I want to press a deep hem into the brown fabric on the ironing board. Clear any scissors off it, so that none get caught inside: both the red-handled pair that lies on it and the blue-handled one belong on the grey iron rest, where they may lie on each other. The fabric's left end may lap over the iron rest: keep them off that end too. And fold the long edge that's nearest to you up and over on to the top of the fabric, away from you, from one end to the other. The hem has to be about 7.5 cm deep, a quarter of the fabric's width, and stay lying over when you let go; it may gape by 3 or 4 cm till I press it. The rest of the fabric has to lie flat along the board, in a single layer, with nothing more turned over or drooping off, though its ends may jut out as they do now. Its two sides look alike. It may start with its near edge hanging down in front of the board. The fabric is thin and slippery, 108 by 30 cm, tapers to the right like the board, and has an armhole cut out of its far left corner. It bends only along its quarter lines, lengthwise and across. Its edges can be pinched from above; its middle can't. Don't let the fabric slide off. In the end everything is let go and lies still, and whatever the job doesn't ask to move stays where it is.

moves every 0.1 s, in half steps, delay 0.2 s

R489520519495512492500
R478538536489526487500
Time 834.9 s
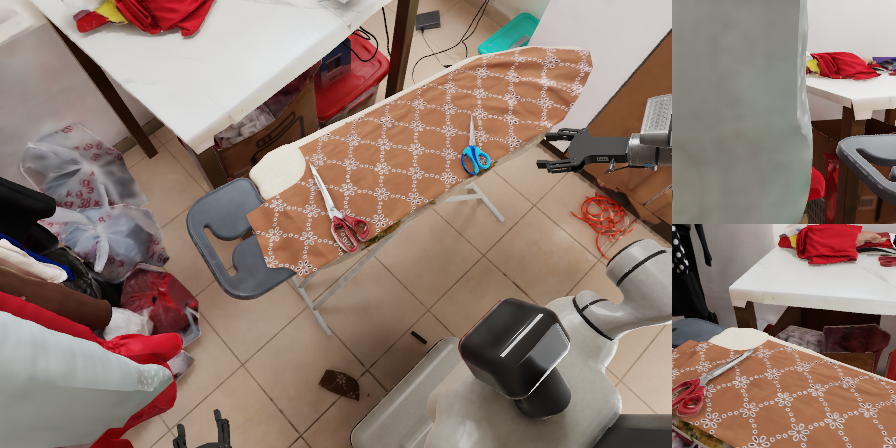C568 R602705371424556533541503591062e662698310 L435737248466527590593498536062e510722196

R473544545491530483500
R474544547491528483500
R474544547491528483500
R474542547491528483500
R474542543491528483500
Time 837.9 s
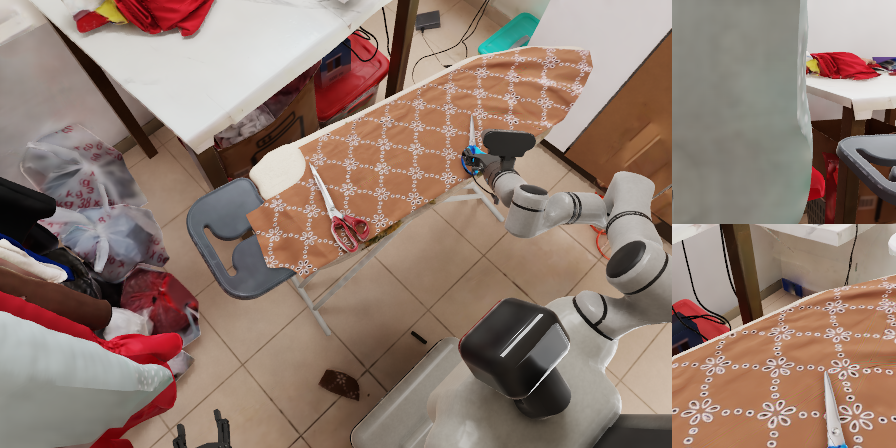C568 R584747396502567574600504494049e633704339 L435737248466527590593498536062e510722196

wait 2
R502510524
R503520549
R509524559
R506522552501498498500e516460524
R506514536e511456528
R504508533
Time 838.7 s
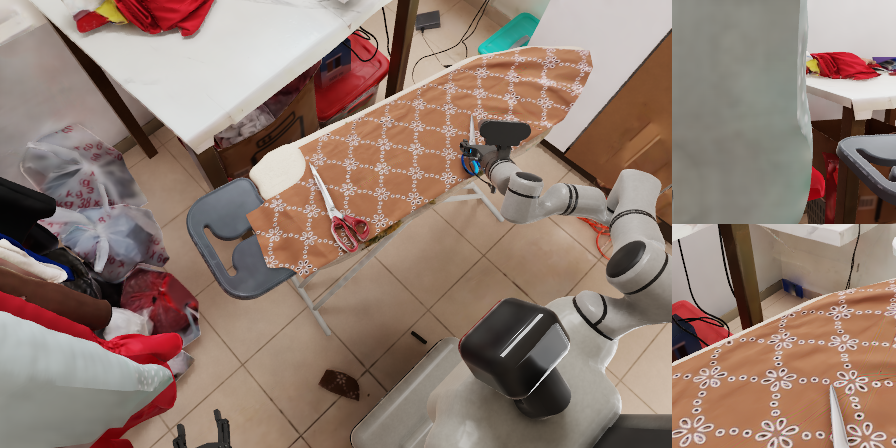C568 R585751404502568574600504494049e635702340 L435737248466527590593498536062e510722196

R501514526
R500516519
R500512516e500476516
R498508511e499470521
R499504509
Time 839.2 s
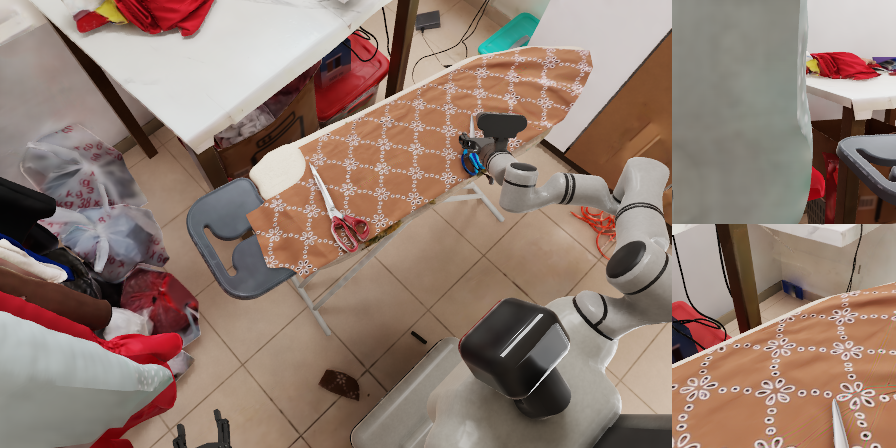C568 R585755411502567574600503495049e636697343 L435737248466527590593498536062e510722196

R498508503
R500510500
R500512500e498482511
R502512501e496478514
R500506504
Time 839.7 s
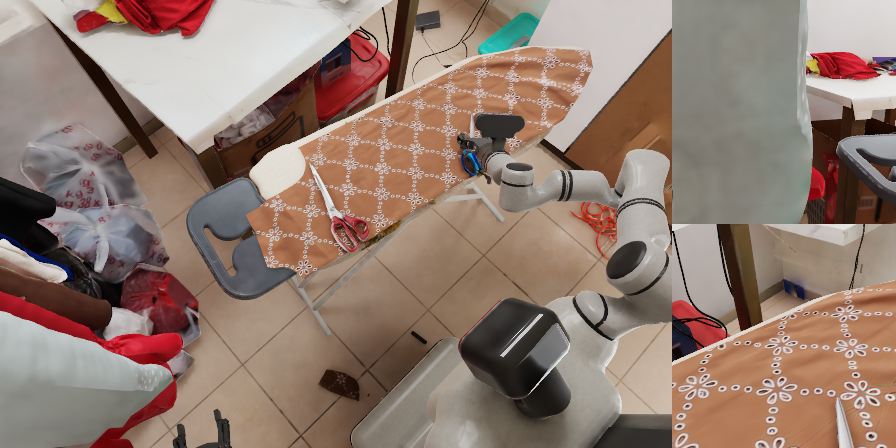C568 R585758412502567574600504495049e636694346 L435737248466527590593498536062e510722196

R498504503
hold
Re499490506
Re499490506
hold
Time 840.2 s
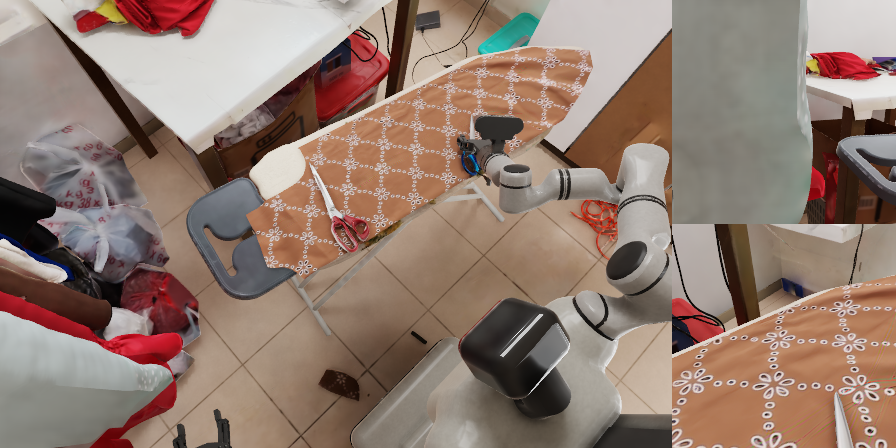C568 R586759413502567574600503495049e635692347 L435737248466527590593498536062e510722196

hold
hold
hold
R501502498
R500504500
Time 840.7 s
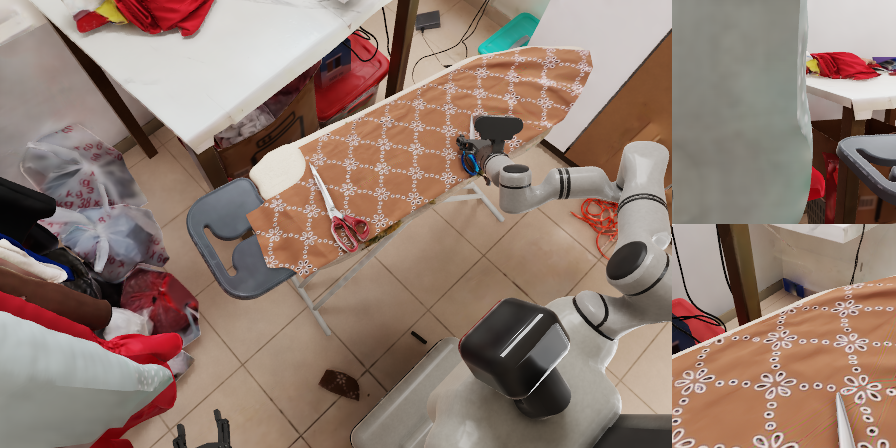C568 R585759413501567574600503495049e635691348 L435737248466527590593498536062e510722196

R500506500
R500508500e494486510
R501508498e493482512
R501502503
R502506501
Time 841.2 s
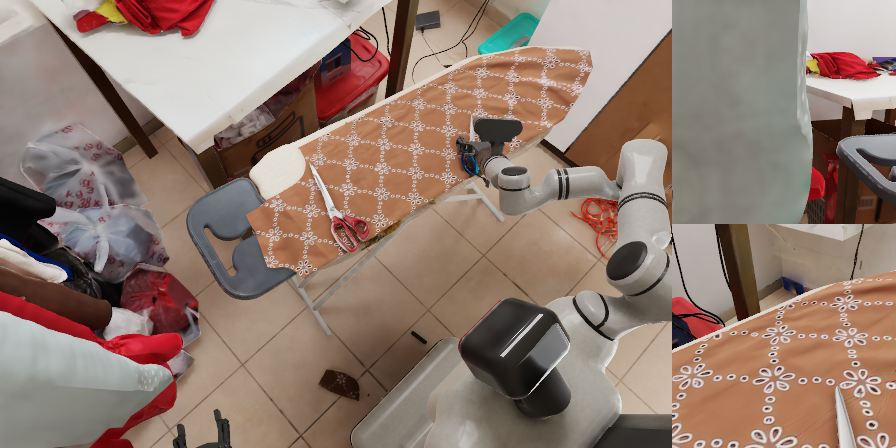C568 R585761412501567574600504495049e635690348 L435737248466527590593498536062e510722196

R500508500
R499510497e492488509
R500500500
R500500500500500500500
hold
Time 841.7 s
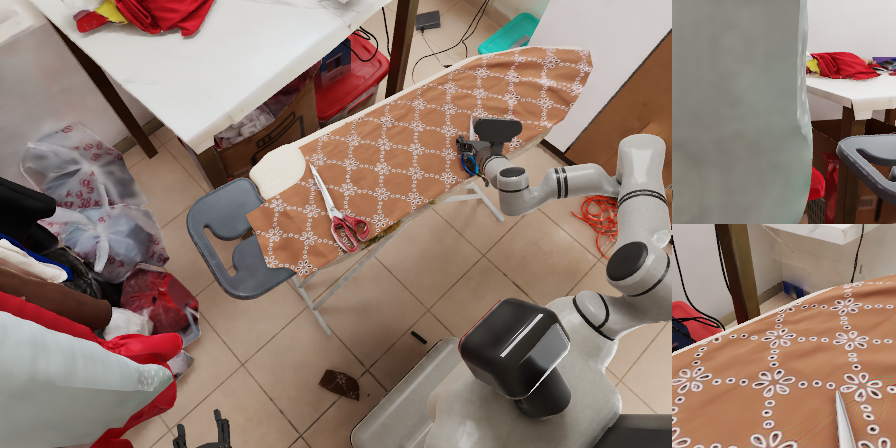C568 R586761413501566575600504495049e634688350 L435737248466527590593498536062e510722196

R499504497
R502502497
R504502498
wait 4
R501500498500500500460
R501500498500500500460
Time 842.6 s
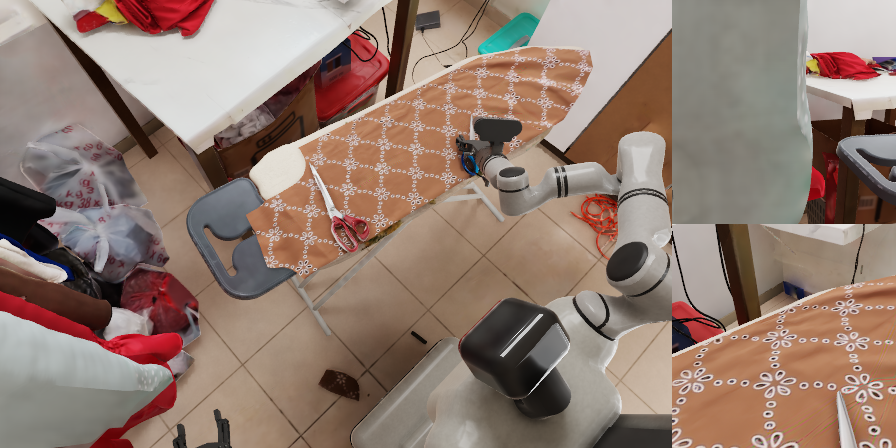C568 R585761413501566575600504495049e634687350 L435737248466527590593498536062e510722196

R498500499500500500464
R499500502500500500483
R499500502500500500486
R497498501500500500486
R497498501500500500486
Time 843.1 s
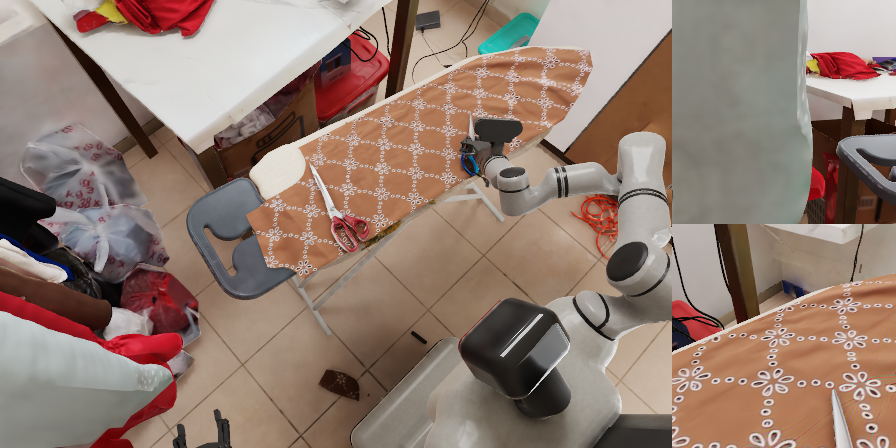C568 R586761413502566575600504495015e634687350 L435737248466527590593498536062e510722196

R497484501
R500470500
R501434503
R502408504
R500394507
R504396505
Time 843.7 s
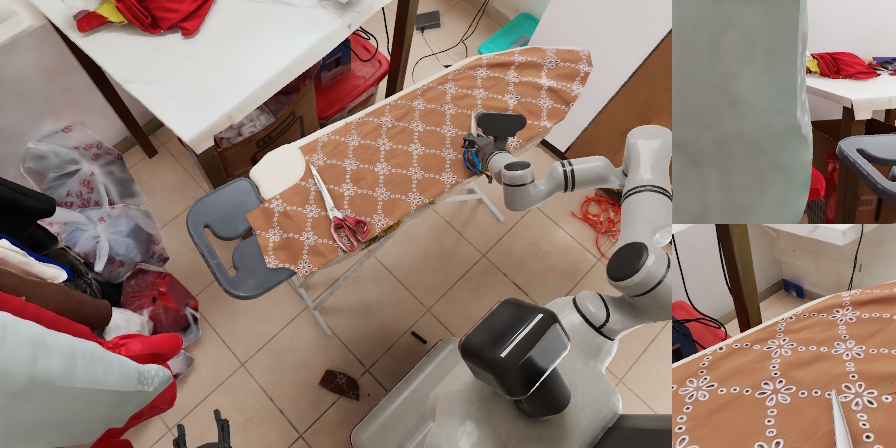C568 R585753412501567574600504495015e635682351 L435737248466527590593498536062e510722196

R502436504
R502476504
hold
hold
hold
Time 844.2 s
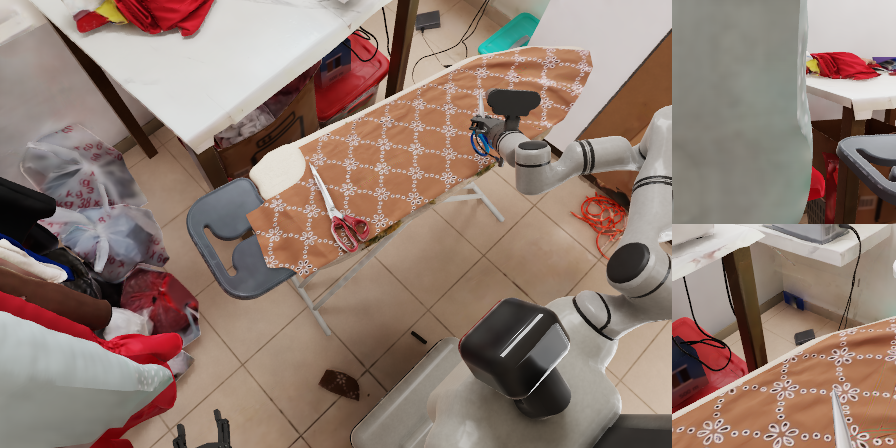C568 R585737413502567575600504495015e635672353 L435737248466527590593498536062e510722196

R473498486502494501490
R447496472501488503490
R430496465500486504490
R455496478501492503490
R452498476501490503490
R443498470501488503490
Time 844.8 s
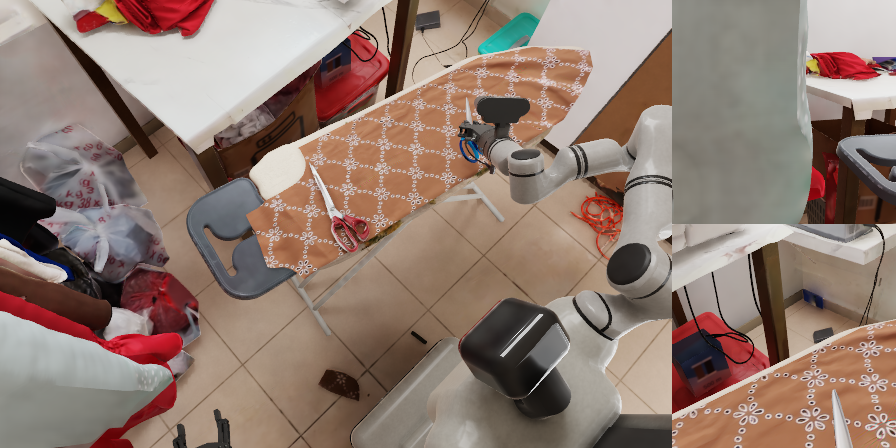C568 R576737408496566575600505501015e631674355 L435737248466527590593498536062e510722196

R428496464501486503490e460532504
R453496477501490503490e473528502
R450500475500490504490
R445498471501490503490
R429496462501486503490
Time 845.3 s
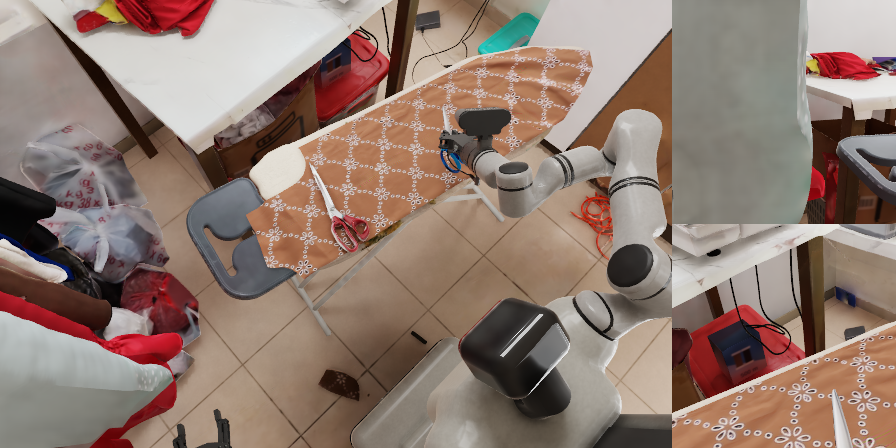C568 R564736401487566574599507511015e623678356 L435737248466527590593498536062e510722196

R452496476501490503490
R452498476501490503490
R443498470501488503490
R431496463500486504490
R453496477501492503490
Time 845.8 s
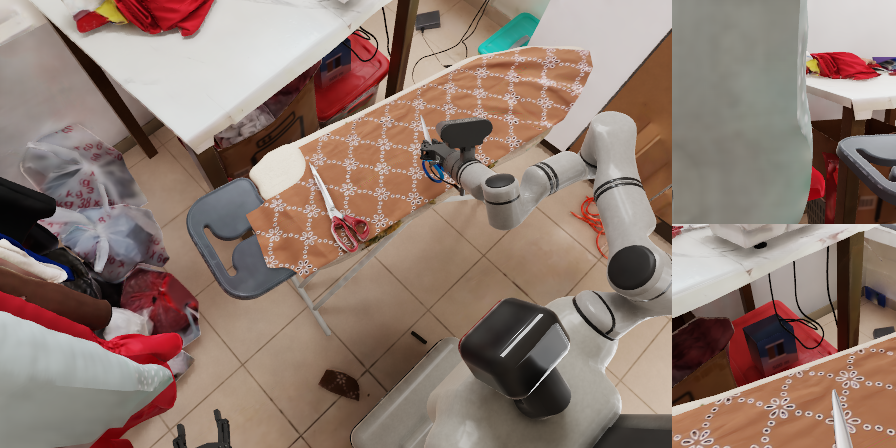C568 R550736394479565573598509520015e615681357 L435737248466527590593498536062e510722196

R453496477501490503490
R443498470501488503490
R431496463501486505490
R453496474501490503490
R452498476501490503490
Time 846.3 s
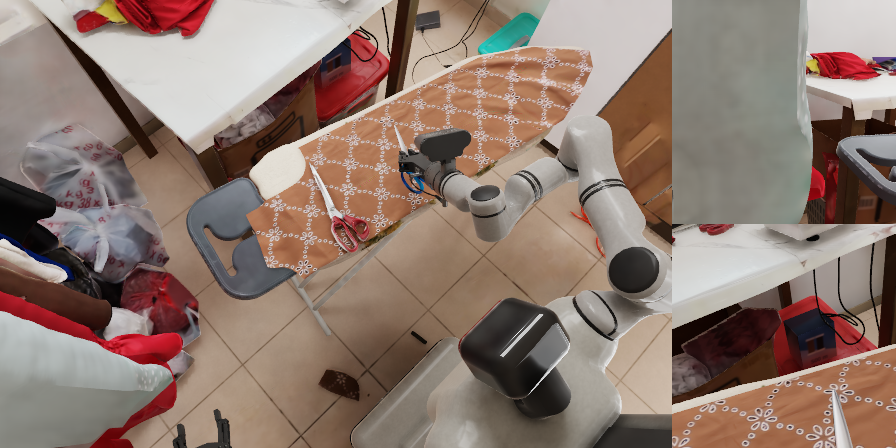C568 R536735387470564571595511530015e605683356 L435737248466527590593498536062e510722196

R443498470501490503490
R430498460500486504490
R453498474501490503490
R453498474501490503490
R442498468501488503490
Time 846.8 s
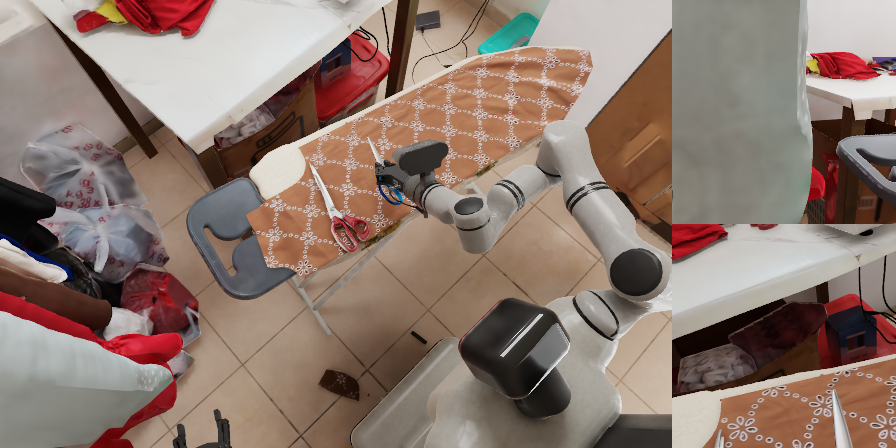C568 R523734379462563568591513538015e596684354 L435737248466527590593498536062e510722196

R430498460500484504490
R453498474501490503490
R453498474500492504490
R443500466497490505490
R431500459496486507490
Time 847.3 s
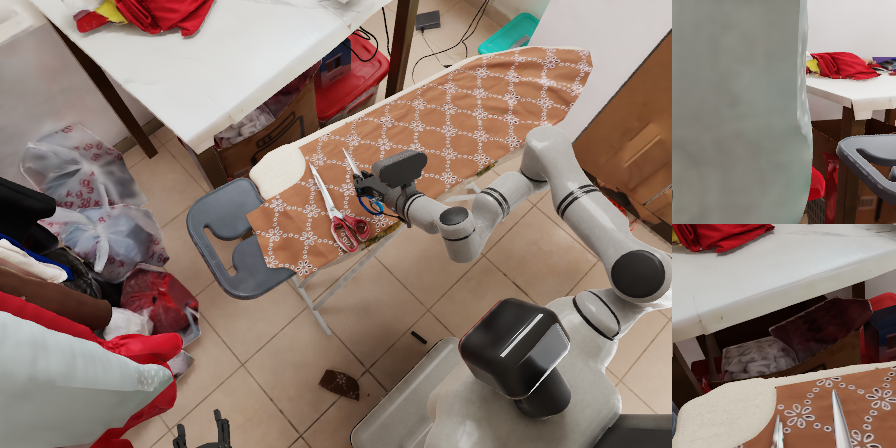C568 R510734372455562564587515547015e589685352 L435737248466527590593498536062e510722196

R454498472497490505490
R454498472499490506490
R444500469498490508490e476492490
R432502457495488509490e472492488
R455498470497490505490
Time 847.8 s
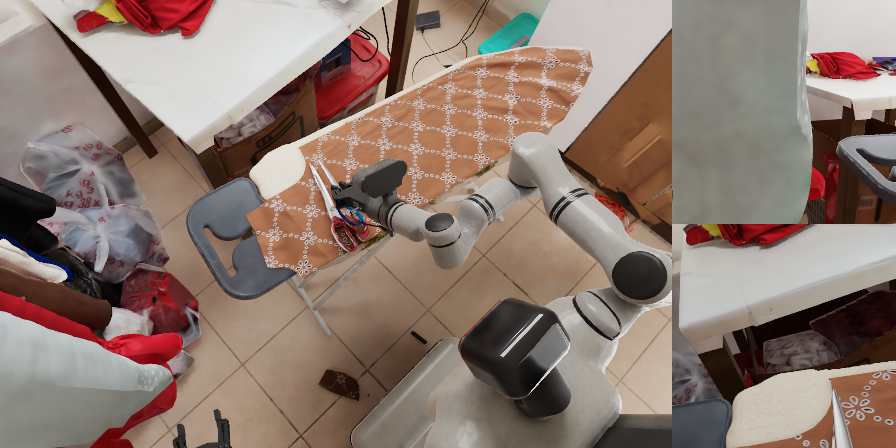C568 R497734365446561558582521554015e583685349 L435737248466527590593498536062e510722196

R455500470496490507490
R445502467496490507490
R434500458495488509490
R453498469496490507490
R455500470497490505490
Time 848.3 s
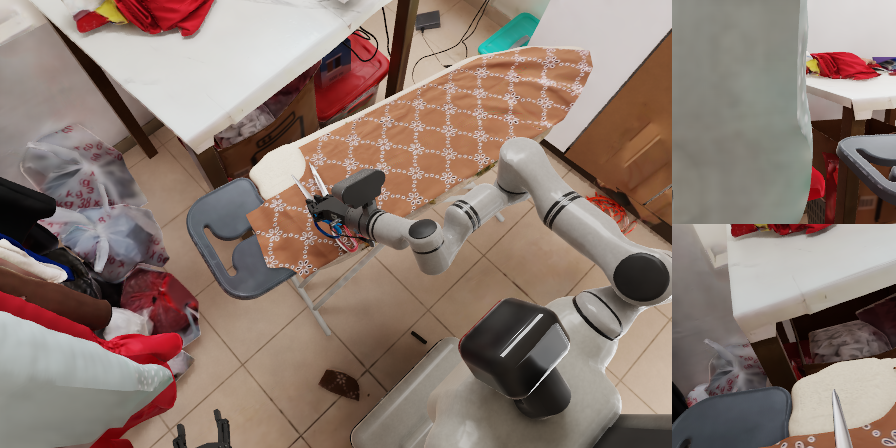C568 R484735357438560551575527560015e578685346 L435737248466527590593498536062e510722196

R445502467496490507490
R434500455495486509490
R455500470498490508490e479490488
R455498470498492508490
R444498469498490508490
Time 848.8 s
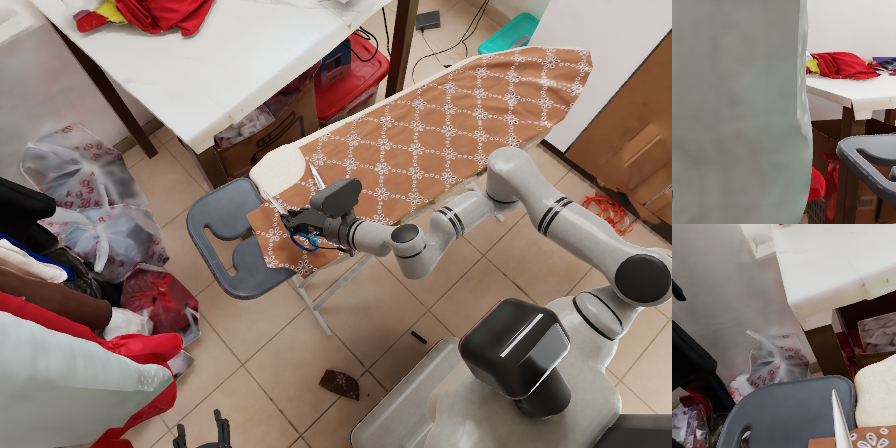C568 R470736349430558543568534565015e573686342 L435737248466527590593498536062e510722196

R434500455495486509490
R455502466497490505490
R457504467497492505490
R446508463496490507490
R440508457495488509490
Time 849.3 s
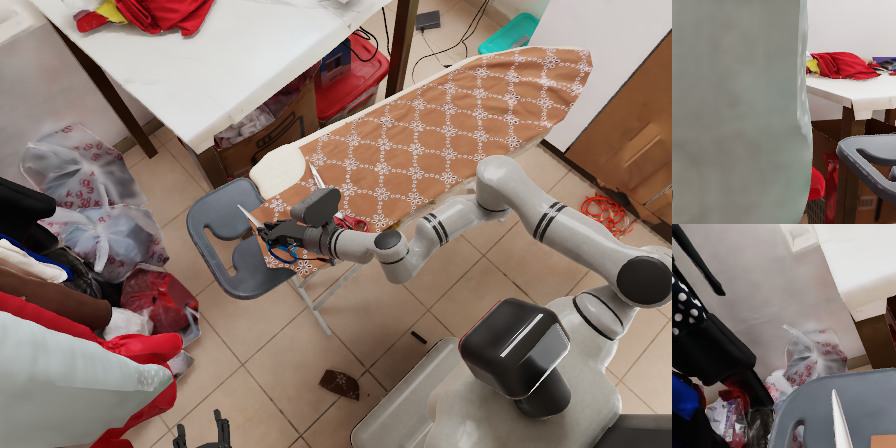C568 R458736342424554535560539569015e567685338 L435737248466527590593498536062e510722196

R458504465497490505490
R467510473498494503490
R468514476498496503490
R473516475e478490478
R477510477496496502490e481484481
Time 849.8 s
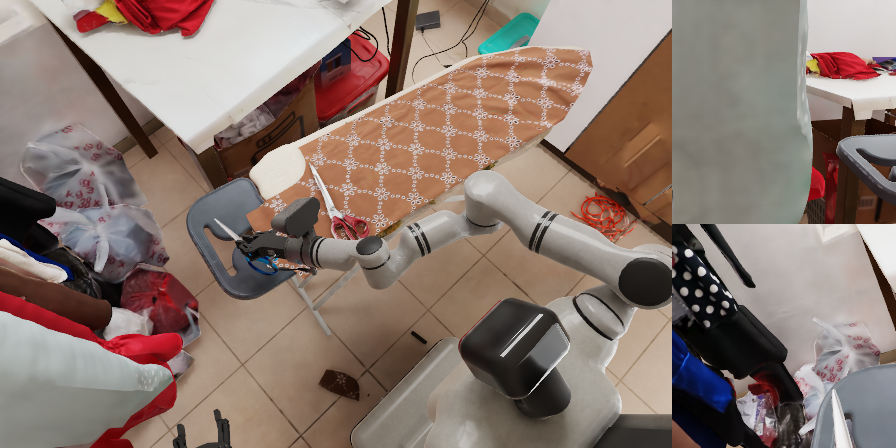C568 R447739335419552529554544572015e563686331 L435737248466527590593498536062e510722196

R480506483
R486506489
R489508487
R490504489
R492504490499498502490
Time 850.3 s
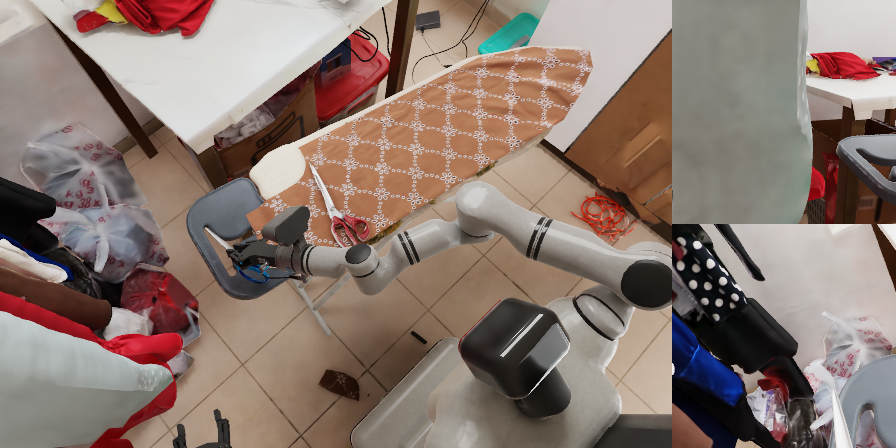C568 R442741331418551527552545572015e559685327 L435737248466527590593498536062e510722196

R490504489e491486495
R492506493e488482493
R490498497
R495498497
hold
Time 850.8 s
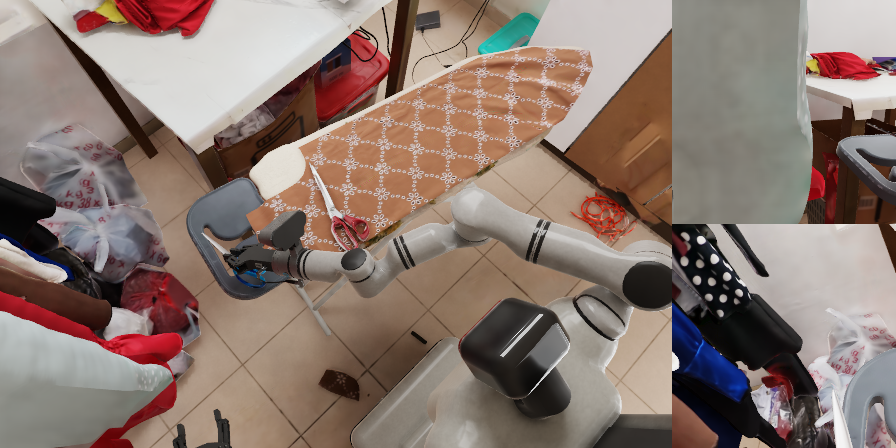C568 R440743329418551526551546572015e557684324 L435737248466527590593498536062e510722196

hold
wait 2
R492520502
R485542502
R488544497499498502490
R491534488
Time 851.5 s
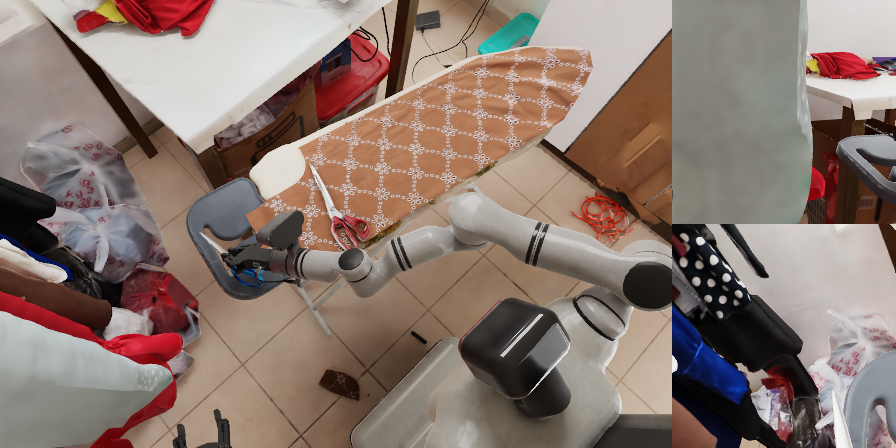C568 R439745331418551527552546572015e556684322 L435737248466527590593498536062e510722196

R498526496
R501522498
R499512495e493496489
R500504500e494492494
R498498499500500500514
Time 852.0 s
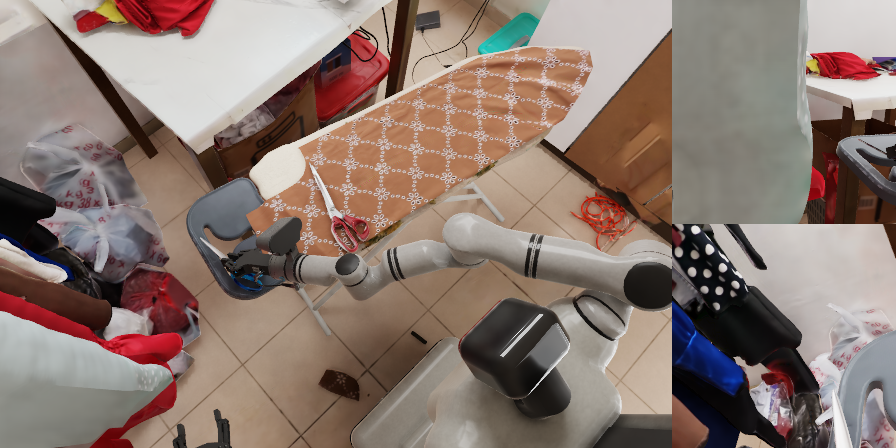C568 R437752330417550525551547572015e555689316 L435737248466527590593498536062e510722196

R499498502498502499514
R499498502500502500512
hold
hold
hold
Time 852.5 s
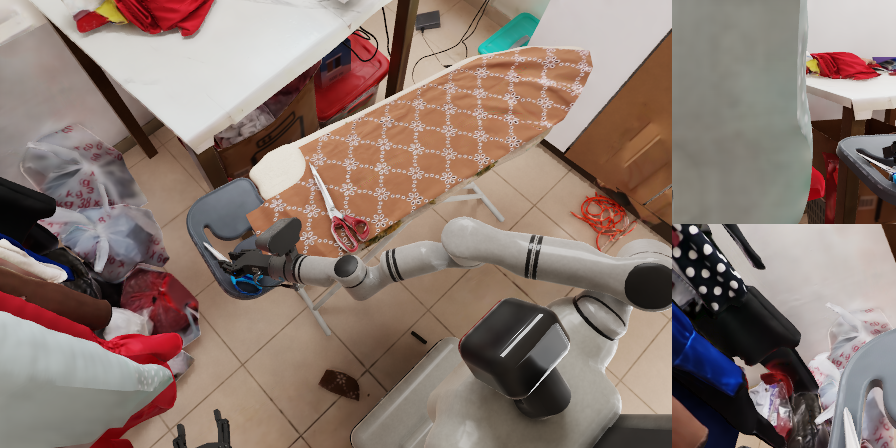C568 R437752329417550526551547572027e554688315 L435737248466527590593498536062e510722196

hold
R507486500
R514470497
R529442501
R545426506
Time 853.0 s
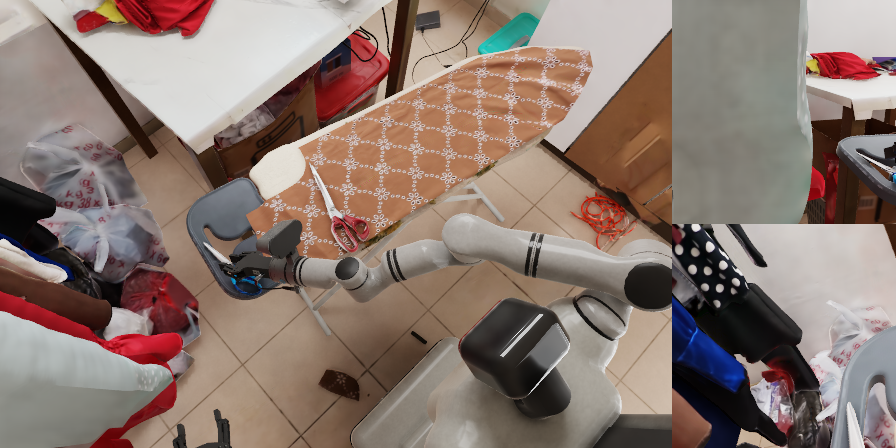C568 R438751327417551525551548572027e555686318 L435737248466527590593498536062e510722196

R544442520502502501507
R536468533502502501507
R532486529500502500505
R524490519
R518492516
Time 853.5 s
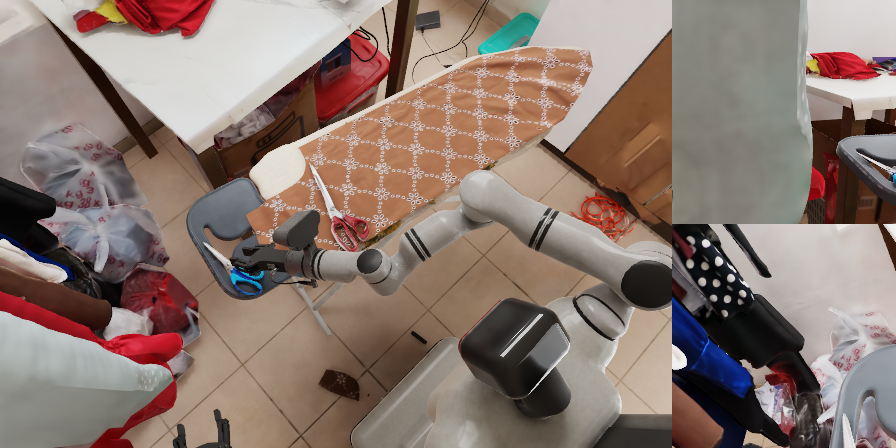C568 R448739328417551524550547572033e560679332 L435737248466527590593498536062e510722196

R515492514
R513494510
R510494511
R509496508e503486507
R510496511e501484505
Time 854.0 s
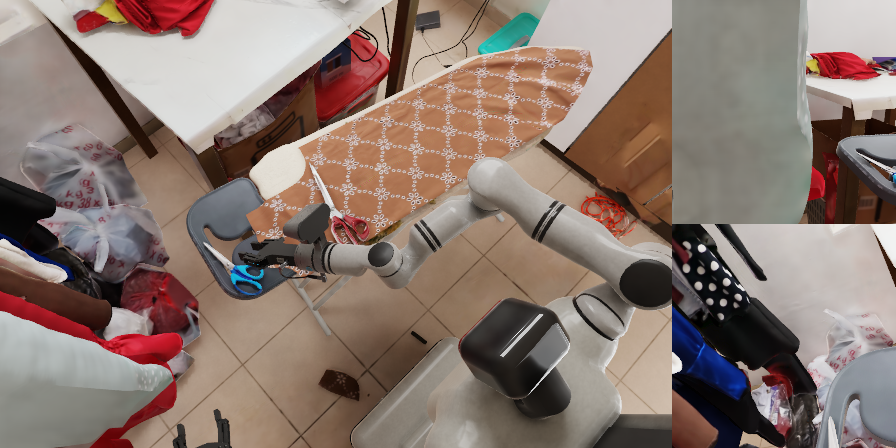C568 R452738330417551525551548572034e563678336 L435737248466527590593498536062e510722196

R508492507
R505492503
R502496504
R500498504
hold
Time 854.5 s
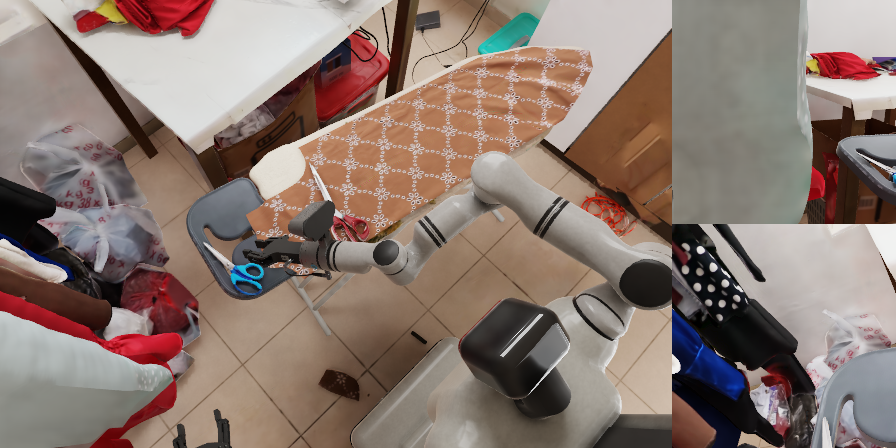C568 R454737331417551525551548572034e565676338 L435737248466527590593498536062e511723196

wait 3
R524500510495510497500 L514488523490502497500
R549500520487520494500 L531476545481504496500
R548500522487520494500 L533476546482506499500
R549500527487520494500 L531480545483506497500
R556500524484522495500 L532476552480506495500
R548502524487520494500 L529478548483506497500
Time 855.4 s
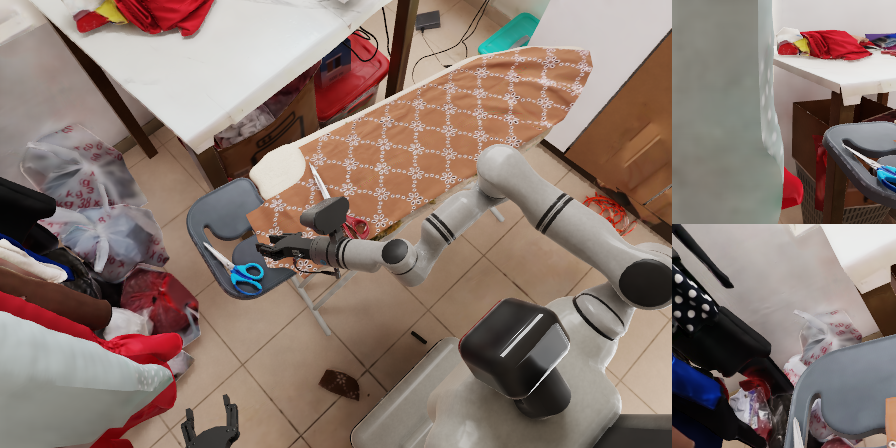C568 R462737334422555530560551562034e567674341 L441732255469538587594498534062e511723198

R548502524487518494500 L528480547482506499500
R554500523483520494500e525508520 L531480554479504497500
R548500524487520494500e523512516 L527480549480506498500
R552504522487520494500 L523482547484504500500e455484508
R556504520484522492500 L525482555485504498500e453482516
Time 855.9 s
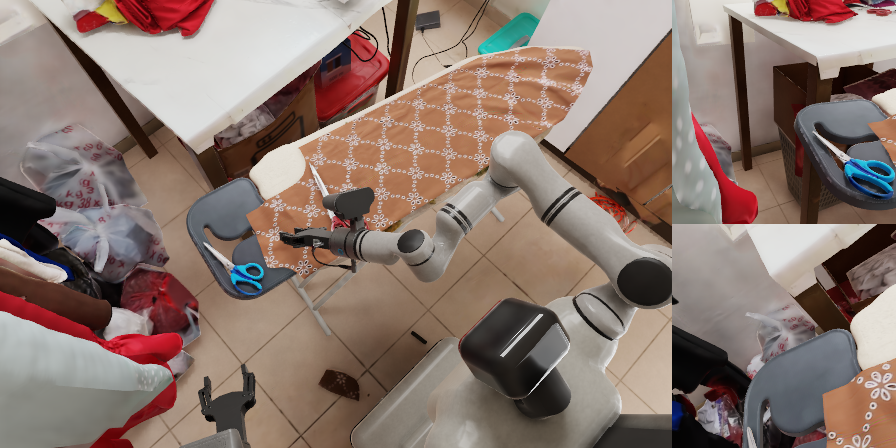C568 R475737340431563535572555543034e572674345 L449727268475553581595498531062e505722201

R549502523485520493500 L523482551488504500500
R548500522487518494500 L520486552490502501500
R557502522484520495500 L525488559490502501500
R549502523487520494500e524508514 L521488555495504501500
R549502523485520493500e523510512 L518490555495502501500e465482530
